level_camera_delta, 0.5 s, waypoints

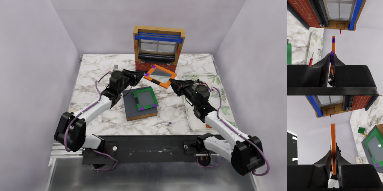R 161 691 488, -49 10 87, -7 98 -16, 10. L -10 688 539, 53 18 83, 9 -98 15, 9. Camera 949, 0 87 50, 100 0 0

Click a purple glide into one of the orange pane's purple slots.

R500501500501499500490 L506499496499501500491
